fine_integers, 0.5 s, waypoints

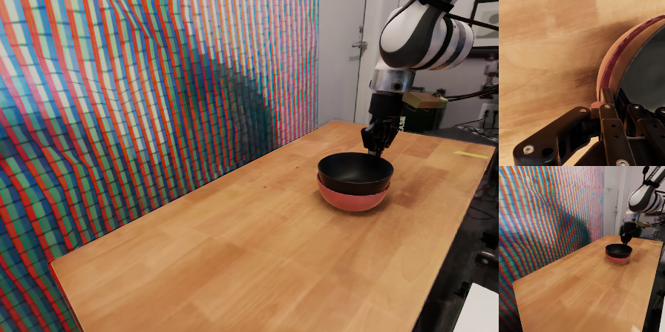R 481 38 92, 0 20 -98, 11 97 20, 4. Camera 193 687 408, 70 -57 -43, -66 -75 -7
48144,3771,9225,-1678,-31124,-3132,385

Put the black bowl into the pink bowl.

48476,3623,8516,-1663,-31316,-2984,20
